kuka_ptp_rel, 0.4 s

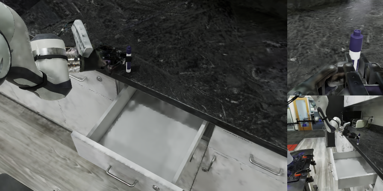R joints 37 38 -13 -111 -97 122 -33, 688 108 74, 73 -62 -28, -66 -76 -2, 16. Camera 96 -271 814, 52 28 -81, 47 -88 0

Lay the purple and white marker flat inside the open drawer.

PTP_REL {A1 -8.22, A2 -11.55, A3 0.90, A4 -10.59, A5 14.15, A6 14.66, A7 -4.19}
GRIP(0.0)
